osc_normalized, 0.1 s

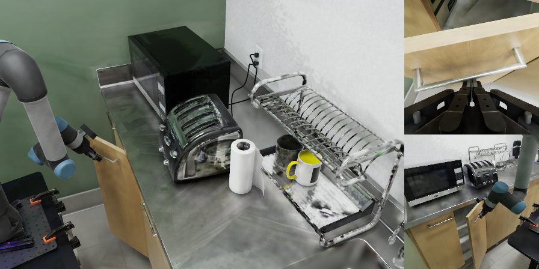R 440 223 -90, 49 6 -87, 14 -99 1, 1. Camera 122 -1112 1009, 44 67 -60, 83 -55 0

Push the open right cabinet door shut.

[0.031, 0.014, 0.002, 0.000, 0.002, -0.025, 1.00]
